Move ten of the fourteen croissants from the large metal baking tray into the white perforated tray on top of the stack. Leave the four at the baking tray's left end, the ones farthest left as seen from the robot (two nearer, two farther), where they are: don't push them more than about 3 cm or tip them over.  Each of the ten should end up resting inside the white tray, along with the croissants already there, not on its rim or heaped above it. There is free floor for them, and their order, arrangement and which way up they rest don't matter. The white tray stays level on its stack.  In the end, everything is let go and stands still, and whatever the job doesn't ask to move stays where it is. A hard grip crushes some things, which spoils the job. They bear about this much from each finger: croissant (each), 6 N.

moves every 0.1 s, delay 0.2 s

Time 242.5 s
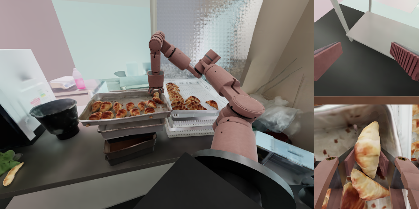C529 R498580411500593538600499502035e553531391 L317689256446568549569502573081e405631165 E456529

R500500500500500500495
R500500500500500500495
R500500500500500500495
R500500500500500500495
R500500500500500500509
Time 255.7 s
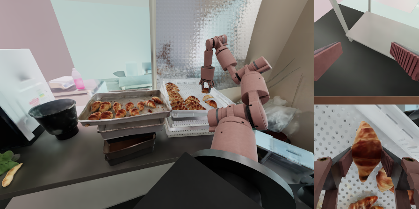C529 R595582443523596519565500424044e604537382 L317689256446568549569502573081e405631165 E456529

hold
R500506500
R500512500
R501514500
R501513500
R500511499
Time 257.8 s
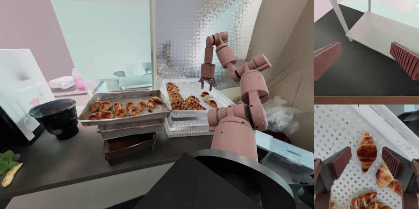C529 R595578443523596519565499424056e602534382 L317689256446568549569502573081e405631165 E456529

hold
R497498501500498500500e500500500
R486495502501491500500e498498501
R471492504501482501500e495496501
R458489504500474501500e491493503
R446487501500467500500e488492504
R435486497501461499500e485492505
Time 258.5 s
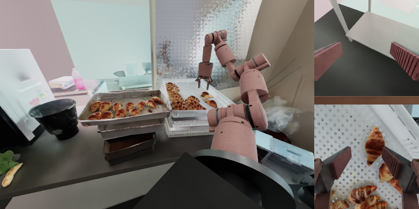C529 R586576444517596523579500439056e600533382 L317689256446568549569502573081e405631165 E456529

R428487490501456499500e484492505
R423489482501453499500e482493506
R421492473501451498500e479494507
R422495464500449498500e478496507
R427498457500450499500e478498507
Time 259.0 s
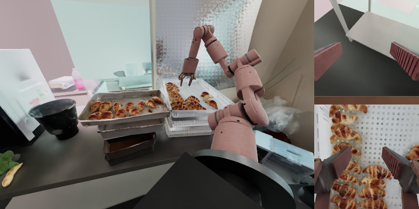C529 R547569438495595529598499519056e591529385 L317689256446568549569502573081e405631165 E456529

R434500451500452499500e479500507
R444502449500455500500e479502507
R453503449500459501500e482504506
R464503453499465501500e484503505
R473503460499472501500e487503504
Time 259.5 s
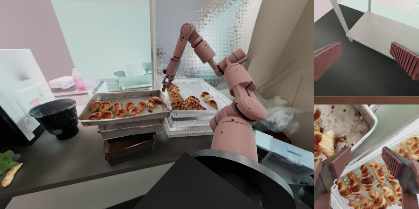C529 R510568412473595514543499590056e580528389 L317689256446568549569502573081e405631165 E456529

R482502470499480502500e491504503
R491501484500488501500e495503502
R497501495500496500500e498500501
hold
hold
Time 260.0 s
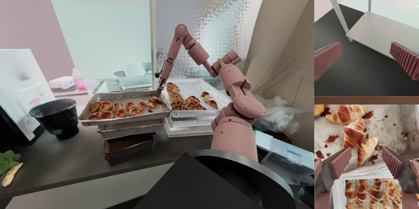C529 R499569396468595501503500600056e575530390 L317689256446568550569502573081e405631165 E456529

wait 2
R501501499500506500495
R501503499500511500495
R501504499500512500495
R502503499500512500495
R502503499500512500495
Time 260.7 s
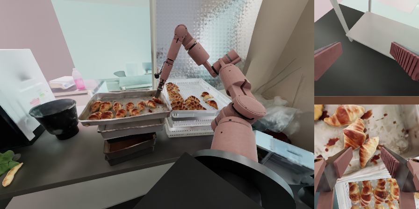C529 R499570395468595504514501599052e575530390 L317689256446568550569502573081e405631165 E456529

R502503499500512500495
R501508500501506500495
R500512500501501500495
R501514500
R501514500
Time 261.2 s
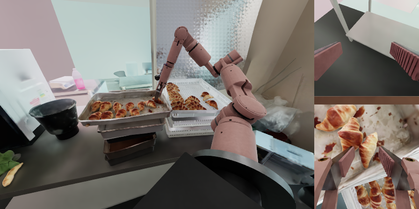C529 R500572395469595510531500595044e577530390 L317689256446568550569502573081e405631165 E456529

R501509500
R501509500499500499495
R500512500499500500495
R500507500500500500495
R501502500500500500495
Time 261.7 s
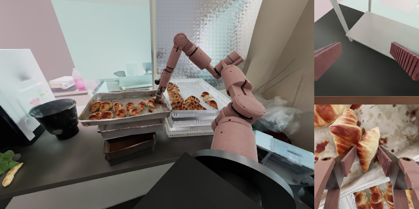C529 R500579395469595510531500595040e579532390 L317689256446568549569502573081e405631165 E456529

R500500500500500500495
R501500501500500500495
R500500500500500500495
R500500500500500500495
R500500500500500500495
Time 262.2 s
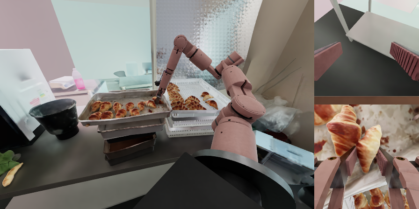C529 R500580395469595510531500595032e580533390 L317689256446568550569502573081e405631165 E456529

R500500500500501500495
R500500500500500500495
R500500500500500500495
R500500500500500500495
R500500500500500500495
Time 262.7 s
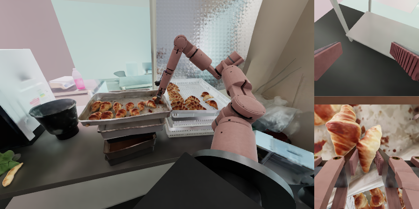C529 R500580395469595510532500595026e580533390 L317689256446568550569502573081e405631165 E456529

R500500500500500500509
R500494500
R500488500
R499486500
R499488500
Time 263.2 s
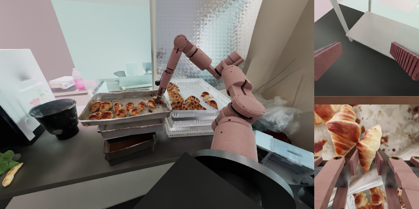C529 R500579395470595510532500595026e580532390 L317689256446568549569502573081e405631165 E456529

R499488500
R500486500
R500486500
R499488500
R499488500
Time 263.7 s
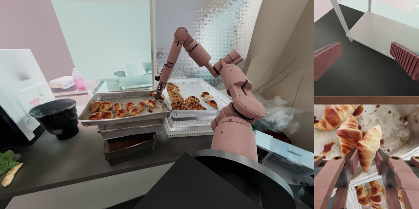C529 R500572395470595510532500595026e577530390 L317689256446568550569502573081e405631165 E456529

R500486499
R500486499
R499488500
R499494500
hold
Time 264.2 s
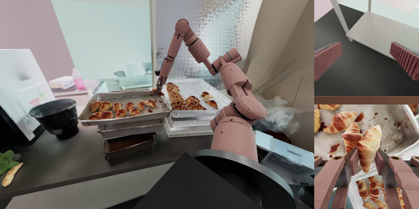C529 R500565395470595510532500595026e574527390 L317689256446568549569502573081e405631165 E456529

hold
hold
R508499510501505500500e506500499
R532498536504519500500e523501496
R564498562506534501500e542505492
R593502573505545502500e555513488
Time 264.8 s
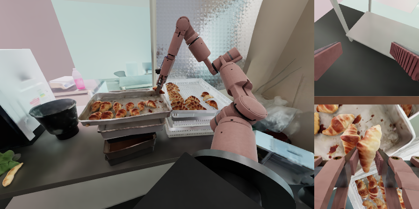C529 R503563400470594514539498592026e576528389 L317689256446568549569502573081e405631165 E456529

R612513567502550502500e558523485
R616526549498550503500e554533484
R605536528496544504500e544538484
R580538512495534503500e532535487
R545527503496520502500e516522492
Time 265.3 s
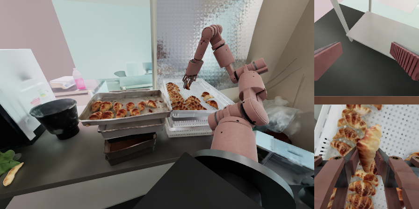C529 R557571433492593536596497529026e602537383 L317689256446568550569502573081e405631165 E456529

R515510500498506501500e505509497
R502502500
hold
hold
hold
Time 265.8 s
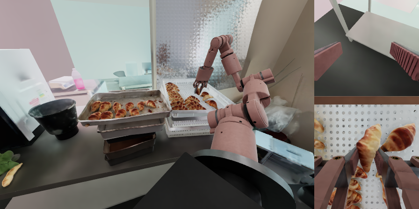C529 R574580435499595532600500504026e610546379 L317689256446568550569502573081e405631165 E456529

R500506500
R500512500
R500513500
R501513500
R501512499
R500511499
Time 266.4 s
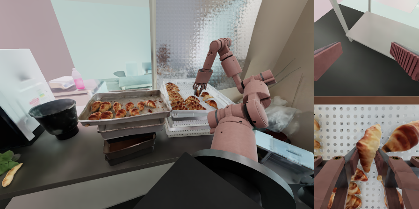C529 R574584435499595532600500504026e611548378 L317689256446568550569502573081e405631165 E456529

R500509500
R500504500500500500518
R500501500500500500518
R500500500500500500512
hold
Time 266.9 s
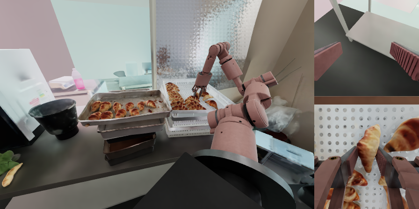C529 R574589434499595532600500504037e613550377 L317689256446568550569502573081e405631165 E456529

R500494500
R500488500
R500486500
R500486500500500500520
R500486500500500500520
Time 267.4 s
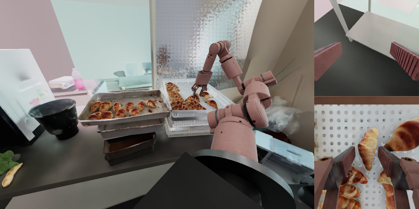C529 R574586434499595532600500504043e612549378 L317689256446568550569502573081e405631165 E456529

R499487501501500500512
R499493501
R500498500
hold
hold
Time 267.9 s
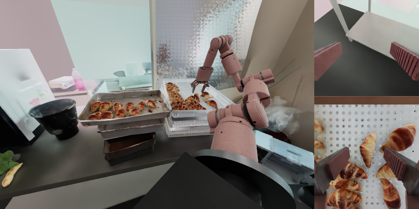C529 R574580435499594533600500504062e610546380 L317689256446568550569502573081e405631165 E456529

hold
R491494501501498500500e496494502
R466478502505490499500e486481507
R433463498508480498500e473467512
R402460485508472497500e457460515
R380470465506465497500e443461517
R372489441501461496500e433470516
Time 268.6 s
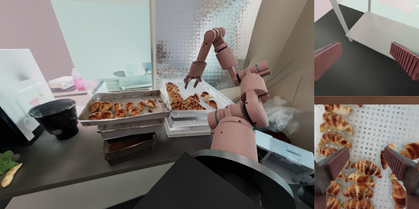C529 R553569433492592539597497525062e601537383 L317689256446568550569502573081e405631165 E456529

R382507421496462496500e429481513
R405518414492466497500e435493509
R434520423491473498500e448500505
R464514450494484498500e468502502
R488505482498494499500e487501500
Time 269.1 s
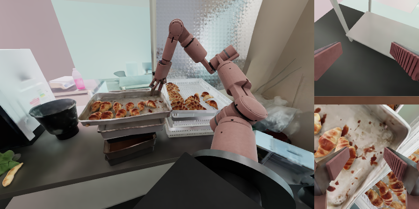C529 R494568396473594523559498580062e569525389 L317689256446568549569502573081e405631165 E456529

R498501497
hold
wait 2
R501505503
R502510506
R502511506
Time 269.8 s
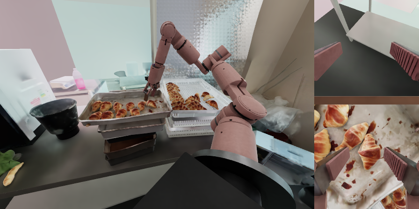C529 R488571388472595517551500586062e562526390 L317689256446568549569502573081e405631165 E456529

R502512503
R501513501
R500514500
R501514500
R501508500500501500495
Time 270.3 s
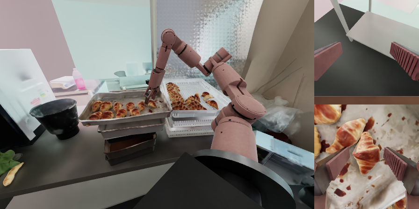C529 R488577389472595517551500586062e565529391 L317689256446568549569502573081e405631165 E456529

R500502500500501500495
R500500500500500500495
R500500500500500500495
R500500500500500500495
R500499500500500500495
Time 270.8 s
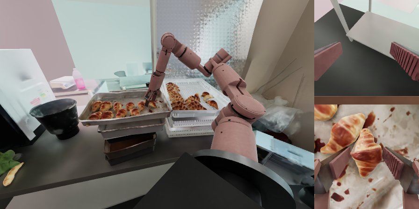C529 R488580389472595517552500586057e566530391 L317689256446568549569502573081e405631165 E456529

R500499500500500500495
R500500500500500500495
R500500500500500500495
R500500500500500500495
R500500500500500500495
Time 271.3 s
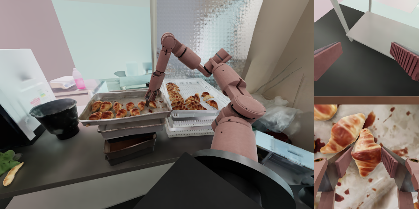C529 R488580389472595517552500586049e566530391 L317689256446568549569502573081e405631165 E456529

R500500500500500500495
R500500500500500500495
R500500500500500500495
R500500500500500500495
R500494500500500500509
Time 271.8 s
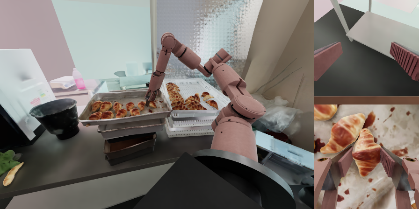C529 R488580389472595517552500586045e566530391 L317689256446568549569502573081e405631165 E456529

R500488500
R500486500
R500486500
R499492500
R499492499
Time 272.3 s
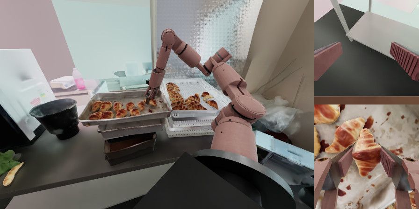C529 R488576389472595517552500586045e564528391 L317689256446568549569502573081e405631165 E456529

R500487500
R500486500
R499486500
R499486500
R500486499
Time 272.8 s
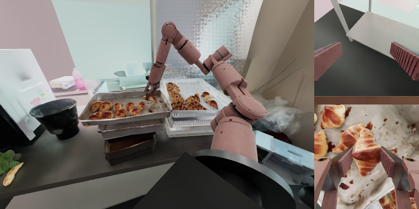C529 R488570389472595517552500586045e562526390 L317689256446568549569502573081e405631165 E456529

R500486499
R499486500
R499492500
R500492500
R500488500
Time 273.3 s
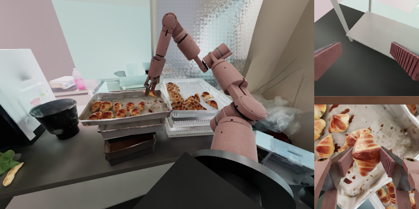C529 R488563389472595517552500586045e559523388 L317689256446568549569502573081e405631165 E456529

R499486499
R500486500
R500492500
R499498499
hold
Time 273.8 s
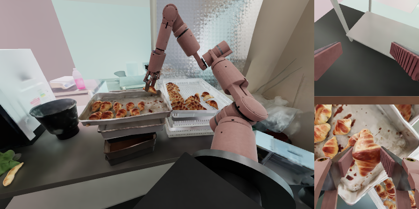C529 R488557389472595517552500586045e558520386 L317689256446568549569502573081e405631165 E456529

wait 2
R510502518501508500500e510501501
R541508560501530501500e534505504
R584519598501554502500e560513504
R623532607500567502500e574522500
R644545588498567501500e574529494
